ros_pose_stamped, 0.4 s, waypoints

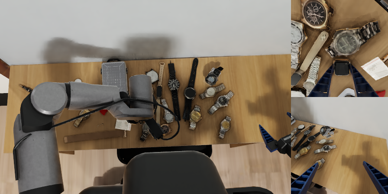R 242 -424 160, 76 28 -59, 35 -94 0, 101. L 316 16 14, 0 -1 -100, -56 83 0, 34. Camera 132 8 1050, 23 -1 -97, -5 -100 0
right_pose: {position: {x: 0.2425, y: -0.4240, z: 0.1601}, orientation: {x: -0.876, y: -0.157, z: -0.448, w: 0.082}}
right_gripper: {position: 0.1010}
left_pose: {position: {x: 0.3158, y: 0.0165, z: 0.0137}, orientation: {x: 0.295, y: -0.955, z: 0.003, w: 0.002}}
left_gripper: {position: 0.0342}

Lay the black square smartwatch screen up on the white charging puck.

left_pose: {position: {x: 0.3151, y: 0.0172, z: 0.0832}, orientation: {x: 0.295, y: -0.956, z: -0.001, w: 0.000}}
left_gripper: {position: 0.0248}
